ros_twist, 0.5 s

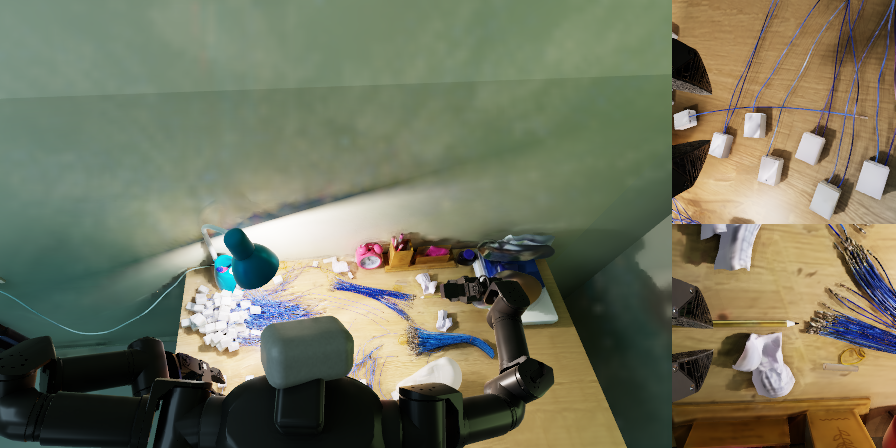R 511 -474 59, 37 21 -90, 91 9 40, 18. L 147 257 117, 0 -32 -95, 95 31 -10, 41. Camera -106 -42 1388, 56 -1 -83, 1 -100 3

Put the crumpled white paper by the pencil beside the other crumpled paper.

right_twist: {linear: {x: 0.000, y: 0.000, z: 0.001}, angular: {x: 0.00, y: 0.00, z: 0.00}}
right_gripper: {position: 0.018}
left_twist: {linear: {x: 0.000, y: 0.000, z: 0.000}, angular: {x: 0.00, y: 0.00, z: 0.00}}
left_gripper: {position: 0.041}
